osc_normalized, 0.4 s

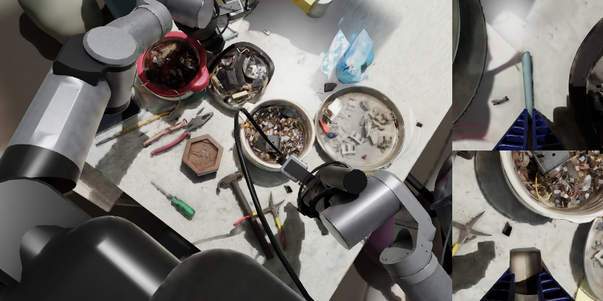R 336 -70 114, 12 23 -97, 99 0 12, 22. L 541 364 13, 37 -9 -92, -49 -87 -10, 7. Camera 163 44 889, 15 12 -98, 61 -79 0

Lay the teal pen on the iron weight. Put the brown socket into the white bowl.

[0.183, 0.213, 0.031, 0.012, -0.037, -0.014, 1.00, 0.000, 0.000, 0.000, 0.000, 0.000, 0.000, 0.97]
